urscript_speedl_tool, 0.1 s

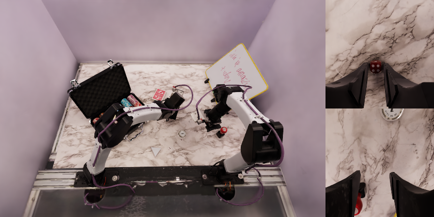R 241 792 371, -44 88 -18, -39 -1 92, 48. L 69 863 485, 24 77 60, 93 0 -37, 24. Camera 889, 2 86 51, 100 -2 0

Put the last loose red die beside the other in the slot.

speedl(in_tool([0.006, 0.004, -0.001, 0.01, -0.01, -0.09]), a=5) # right
rq_move(111) # right
speedl(in_tool([-0.002, 0.017, -0.003, -0.03, 0.02, 0.03]), a=5) # left
rq_move(187) # left
